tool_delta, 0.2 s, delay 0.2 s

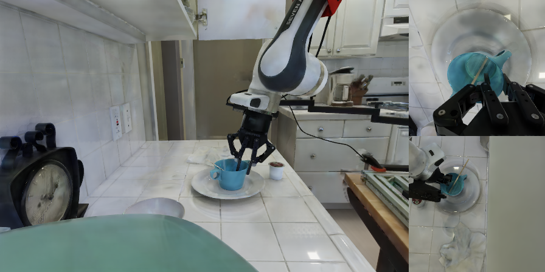R 103 258 613, -26 97 -5, 95 24 -20, 26. Camera 322, -1 25 97, 100 3 0

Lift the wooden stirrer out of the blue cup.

R493488448500492506499
